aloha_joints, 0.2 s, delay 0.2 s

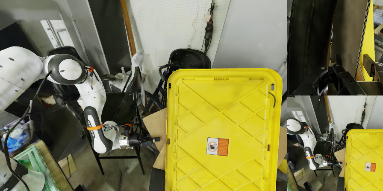R joints 7 67 -11 -117 -123 89 -18, 537 -276 -38, 58 -80 13, -75 -47 46, 43. Camera 200 -497 544, 61 54 -58, 62 -78 -8
[0.116, 1.165, -0.192, -2.042, -2.147, 1.556, -0.316, 0.49]

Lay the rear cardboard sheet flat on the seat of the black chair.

[0.098, 1.164, -0.190, -2.029, -2.151, 1.596, -0.322, 0.00]
